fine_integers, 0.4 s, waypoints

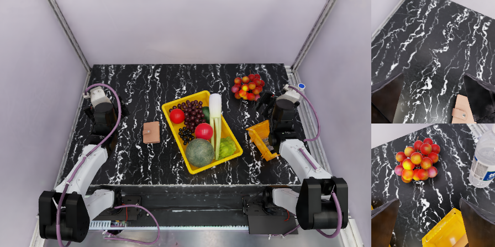R 376 -325 186, 94 -21 -29, -27 -94 -20, 87. L 350 331 194, 90 31 -31, 37 -92 15, 88. Camera -172 14 963, 50 1 -86, 0 -100 -1
37601,-32510,18617,24615,-5329,18726,8746,34972,33075,19397,-23858,-5999,-17778,8820

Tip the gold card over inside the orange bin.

36971,-32658,18005,24923,-6189,17264,8746,35029,32938,19050,-25093,-5586,-17073,8820
